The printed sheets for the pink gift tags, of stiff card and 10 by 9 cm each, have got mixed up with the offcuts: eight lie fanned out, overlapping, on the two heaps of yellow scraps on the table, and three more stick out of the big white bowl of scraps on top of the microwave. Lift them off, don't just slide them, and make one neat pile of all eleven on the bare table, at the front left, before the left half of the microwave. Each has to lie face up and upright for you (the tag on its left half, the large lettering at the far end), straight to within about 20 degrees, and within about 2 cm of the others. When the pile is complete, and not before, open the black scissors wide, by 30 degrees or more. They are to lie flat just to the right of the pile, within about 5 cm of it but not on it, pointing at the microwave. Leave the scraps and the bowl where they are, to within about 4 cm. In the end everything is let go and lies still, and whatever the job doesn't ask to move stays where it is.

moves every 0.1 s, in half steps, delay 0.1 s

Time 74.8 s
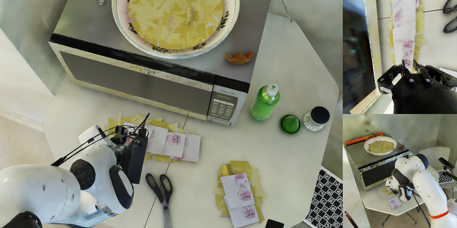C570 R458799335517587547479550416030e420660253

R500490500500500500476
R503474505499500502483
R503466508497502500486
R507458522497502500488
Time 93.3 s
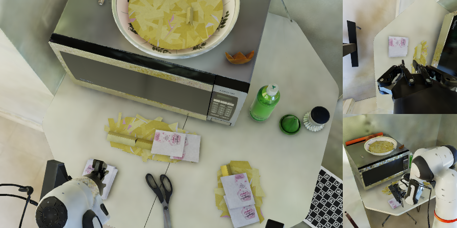C570 R448778303510591539522459589036e422632221

R556496524
R552500529504500498500
R559500527504502498500
R557502525506502500500
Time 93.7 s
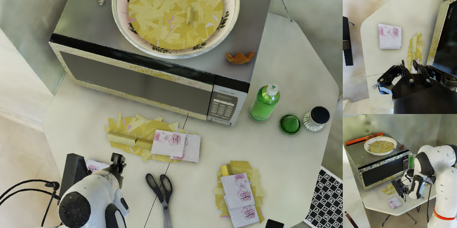C570 R461776307512590542523456587036e430634222

R553502527506500500500
R535502517
R525508514502500501500
R522506514503502503500
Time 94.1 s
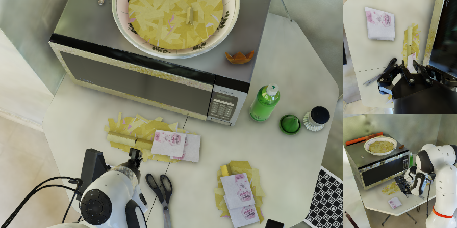C570 R470776311513588545523453585036e437637224

R541504517
R521506510
R507510511
R515508507503500500500
